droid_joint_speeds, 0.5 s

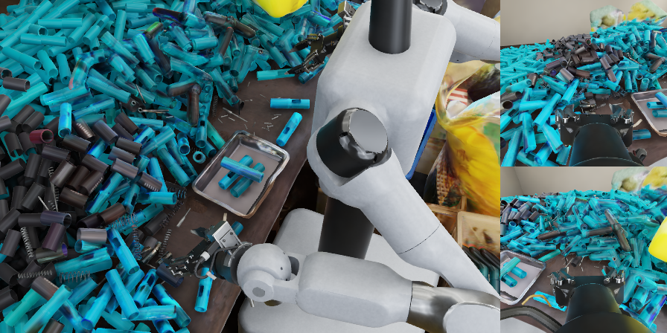R joints -125 67 71 136 29 -27 -25, 298 -332 164, 78 20 -59, 27 -96 3, 88. L joints 120 -71 -69 -137 -27 29 30, 296 316 156, 78 -23 -58, -28 -96 2, 88. Camera -105 830 1217, 26 -57 -78, -91 -41 0

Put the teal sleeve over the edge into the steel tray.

[0.05, -0.18, 0.00, 0.08, 0.20, -0.40, 0.20, 0.23, 0.00, 0.00, 0.00, 0.00, 0.00, 0.00, 0.00, 0.00]
